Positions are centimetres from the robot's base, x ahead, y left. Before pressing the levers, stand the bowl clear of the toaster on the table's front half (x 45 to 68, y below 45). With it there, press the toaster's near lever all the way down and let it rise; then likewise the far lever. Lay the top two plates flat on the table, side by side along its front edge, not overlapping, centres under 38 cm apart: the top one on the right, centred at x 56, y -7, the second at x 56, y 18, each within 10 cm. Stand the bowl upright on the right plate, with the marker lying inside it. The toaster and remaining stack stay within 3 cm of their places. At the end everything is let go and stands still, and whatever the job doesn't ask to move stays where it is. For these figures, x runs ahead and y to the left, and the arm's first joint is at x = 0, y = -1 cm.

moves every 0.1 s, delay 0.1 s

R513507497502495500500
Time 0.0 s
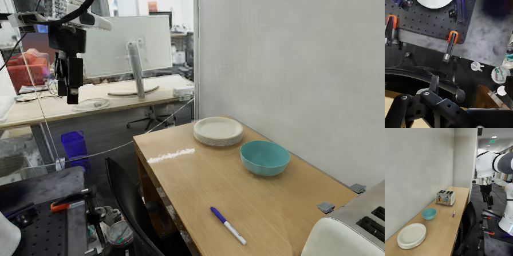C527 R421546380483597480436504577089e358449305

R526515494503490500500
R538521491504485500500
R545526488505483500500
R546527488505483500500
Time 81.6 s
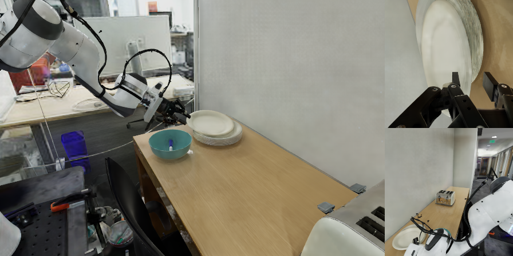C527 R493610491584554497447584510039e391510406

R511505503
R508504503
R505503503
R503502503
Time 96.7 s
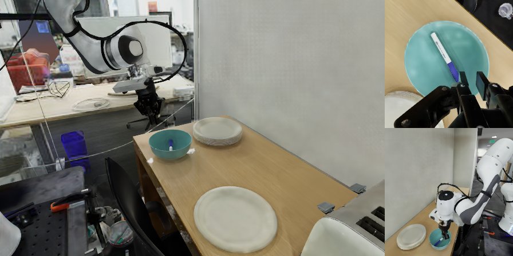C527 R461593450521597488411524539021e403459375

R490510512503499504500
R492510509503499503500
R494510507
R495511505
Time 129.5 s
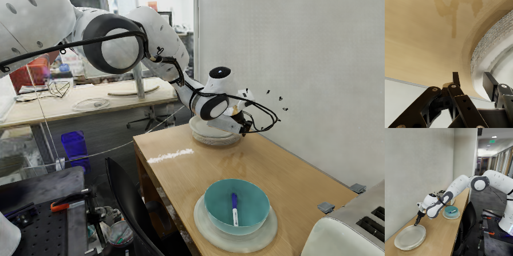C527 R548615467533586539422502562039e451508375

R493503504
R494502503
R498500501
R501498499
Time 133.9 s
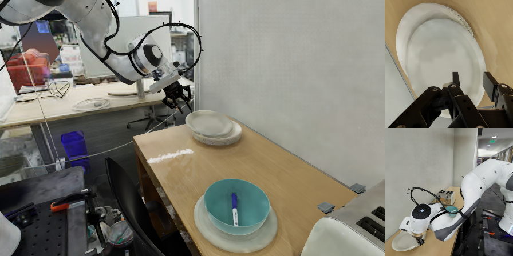C527 R491595485550587496414550505039e406485396

hold
hold
R500499502
R500500502
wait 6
R499504504501500495500
R497508507501500491500
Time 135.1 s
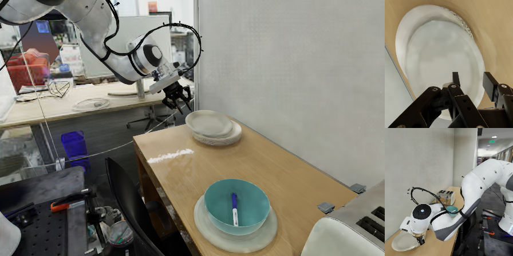C527 R491595484550587496414550505039e406485396

R494515512502500483500
R492522516503500478500
R492527519503500474500
R493529521503500473500
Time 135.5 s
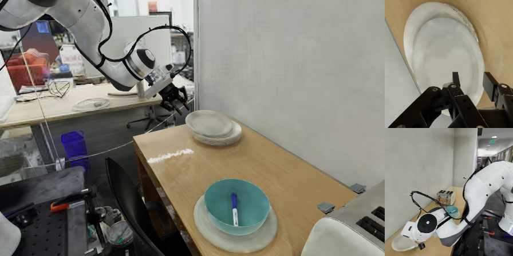C527 R489597486562578496422562507039e399489399

R499529523503500473500
R506527525504499475500
R510520523503499481500
R516517520502498487500
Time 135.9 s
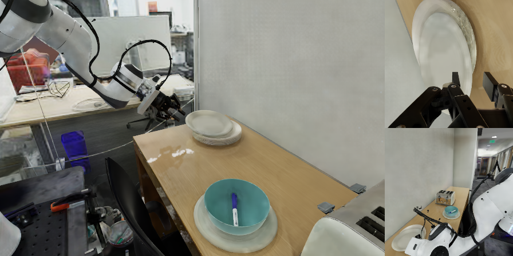C527 R486605488579562497439579510039e387501404

R518513517501499491500
R519509514500499494500
R516508513500499495500
R514509511500499497500
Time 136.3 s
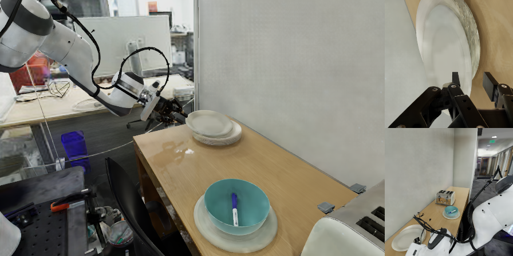C527 R489608490583555498445583510039e386509406

R513510510
R512511510
R512511510
R509511510
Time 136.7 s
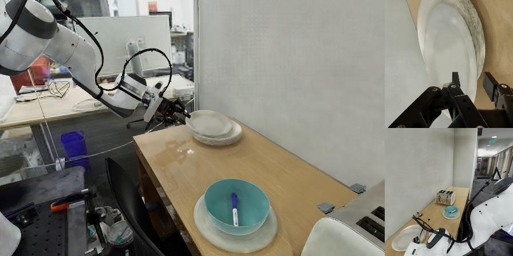C527 R492609491584554498446584511039e387511406

R506510510
R503509509
R502508509
R502507509
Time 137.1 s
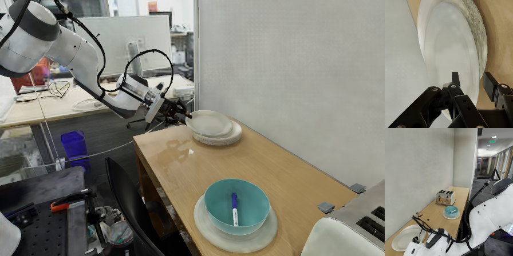C527 R494610491584554498446584511039e389513406

R502506508
R501504507
R500502504
R499500502
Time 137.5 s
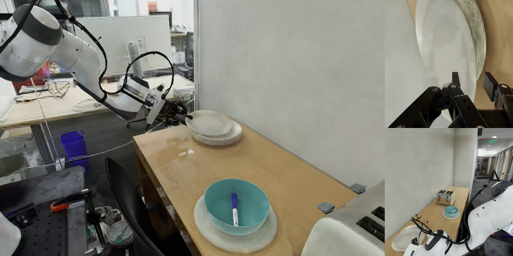C527 R495612493585553499447584510039e390515407

hold
R498499499
R498499498
R498500498
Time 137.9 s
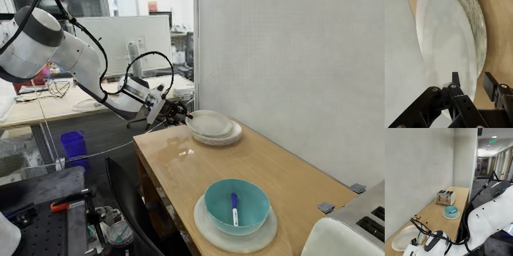C527 R495612494585553499448585510039e390516407

R499500498
R499500498
R499499498
R499499498
R499499498
R499499498
R499499498
R499499498
R499499498
R499499498
R499500498
hold
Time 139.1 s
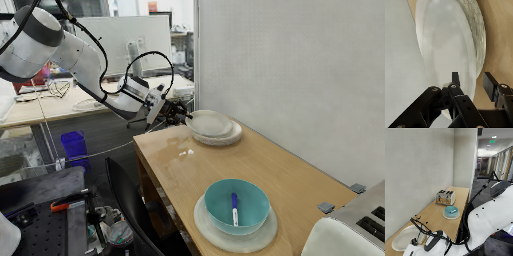C527 R495612493585553499447584510039e390516407

hold
hold
hold
hold
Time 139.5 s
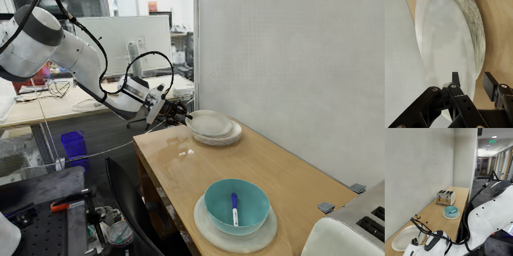C527 R494612493585553498447584510039e390515407

hold
R500499500500500500462
R500500500500500500462
R500500500500500500464
R500500500500500500475
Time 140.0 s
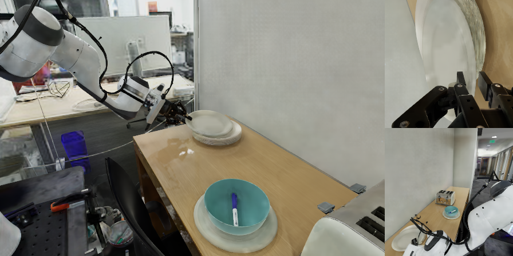C527 R494612493584553498447584510021e390515407

R500500500500500500484
R500500500500500500493
R500500500500500500493
R500500500500500500493
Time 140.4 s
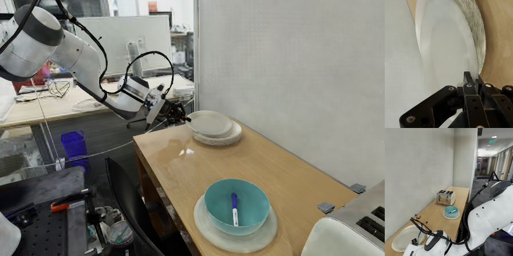C527 R494612493584553498447584510007e390515407

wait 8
R500487499496500497493
R499474498492500494493
R494472484492502494493
R490473472494502494493
R488478463496503495493
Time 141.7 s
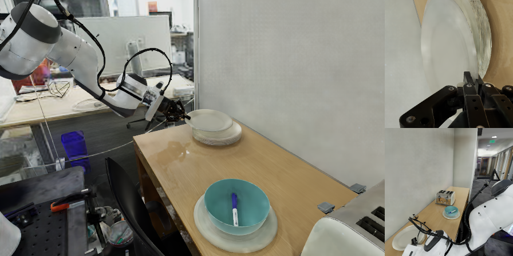C527 R493608491586551495449586506007e388513406

R487485454497503496493
R487489450499504497493
R487491449501504498493
R491492463503502498493
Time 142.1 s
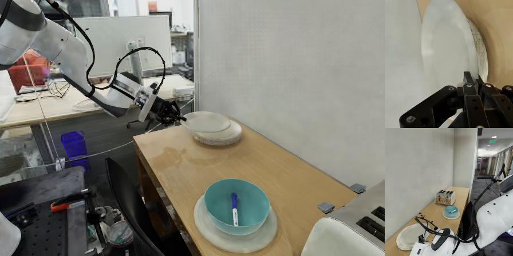C527 R489605479586549489451587502007e380506405

R491492465504502499493
R491492464504502499493
R490492460505502499493
R494491470505501499493
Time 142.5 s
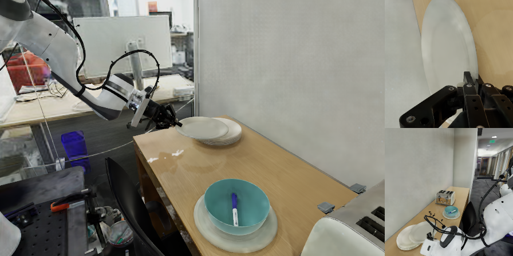C527 R485606467586549485451587503007e374500403

R493491469505501499493
R492491467505502499493
R491491463505503499493
R494491473505502499493
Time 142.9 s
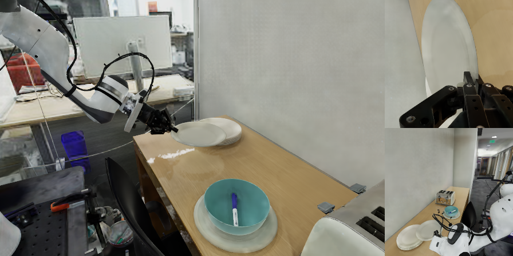C527 R481607455585549483451587504007e369496400

R494491472505502499493
R494491470505502499493
R493491465505502499493
R496491475506501499493
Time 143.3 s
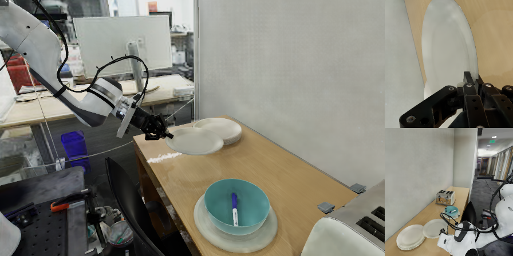C527 R477607444584550480450587505007e364492398

R495493474506502499493
R494496473506502499493
R494498469506503499493
R497496479506502499493
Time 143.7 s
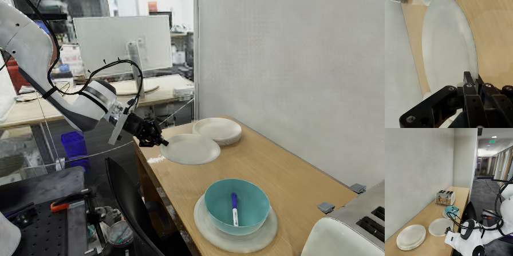C527 R473609432584550477450586506007e360490395

R501503491506501499493
R505509503506500498493
R508513509506500498493
R510513512505499498493
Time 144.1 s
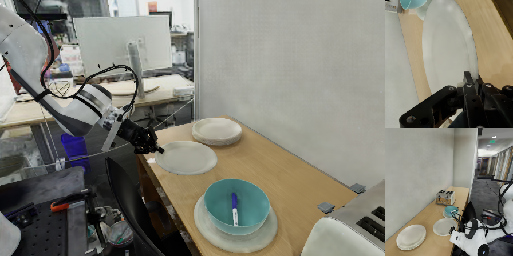C527 R469612425583551476449586508007e358489394

R512514513505499497493
R514514514505499497493
R515513516505500497493
R515511517505500497493
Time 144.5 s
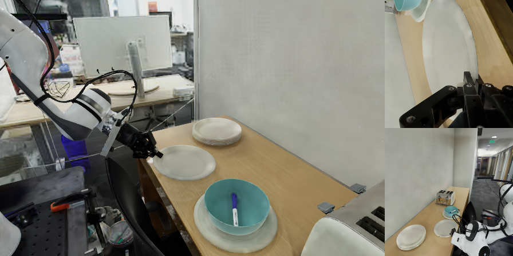C527 R468616424582551476449586507007e358492395

R516510518506500497493
R515510518506500497493
R515511518506499497493
R514511517505499497493
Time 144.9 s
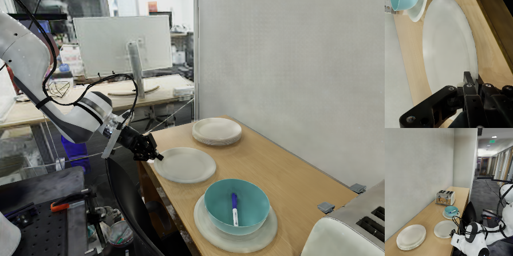C527 R469618424583551476449586508007e358494396

R514508517505500497493
R514505517505500497493
R514504517505500498493
R513504516505500498494
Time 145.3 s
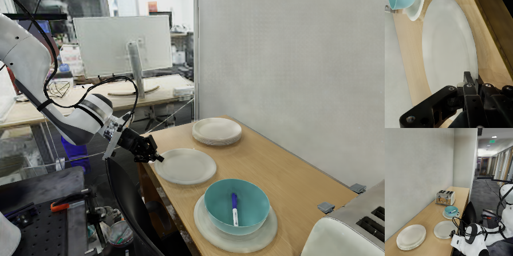C527 R469620424583551476450586507007e358496397

R513503516505500498494
R512503514505500498494
R509502510503499499494
R505501506
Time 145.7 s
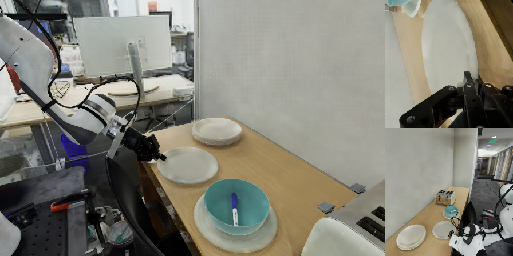C527 R471621427583551477451586511007e359497398

R501500503
hold
R498498500
R498498500
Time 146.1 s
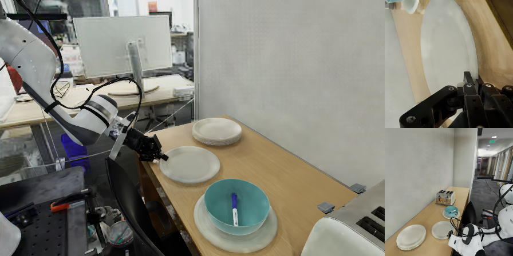C527 R473621428584550479451586511007e360499399

R498498500
R498498500
R498498499
R499498499
R499498498
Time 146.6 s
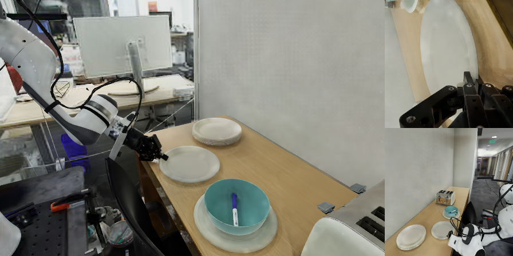C527 R473621429584551479451586511007e360499398

R499498498
R499498497
R500498497
R500498497
R500498497
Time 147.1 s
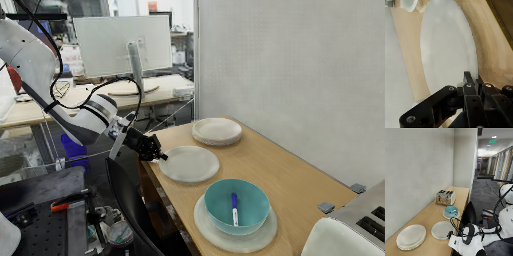C527 R472621429584551480451586511007e359499398

R501498498
hold
hold
hold
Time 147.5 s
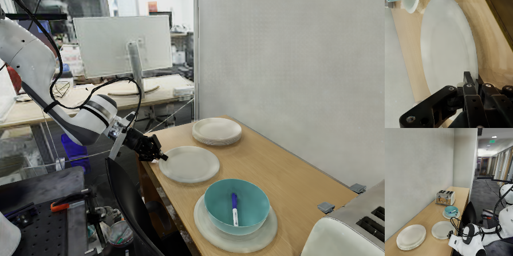C527 R472621428584550479451586511007e359498398

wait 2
R499500500500501500514
R499500500500501500513
R499500500500501500513
hold
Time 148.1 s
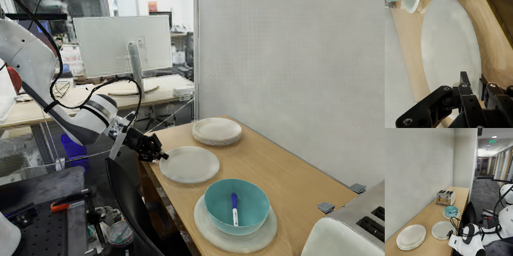C527 R472621428584550479451586511019e359498398

hold
hold
hold
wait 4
R489498502
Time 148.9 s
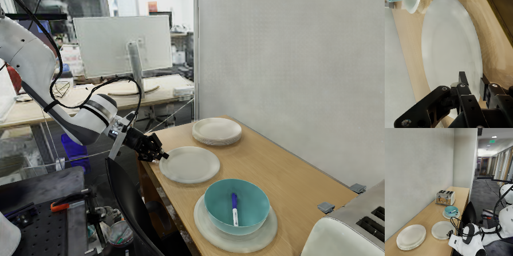C527 R473620428584550479451586511021e359498398

R478496505
R469491508
R464486509
R470466507
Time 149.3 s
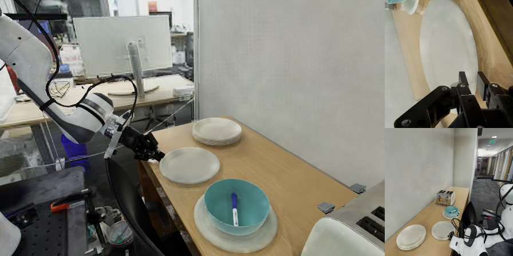C527 R467619430584550479451586512021e358495396

R479448502
R488434497
R494427495
R495438493
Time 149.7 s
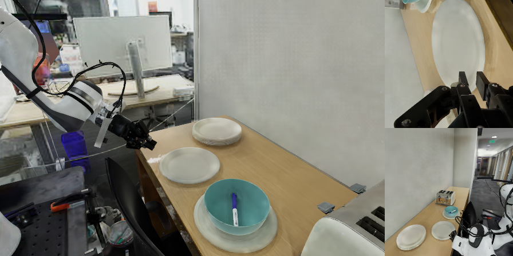C527 R461606433585549478453587513021e355485391

R495453493499498502500
R496473494499498502500
R498486496499497501500
R500493498499497500500
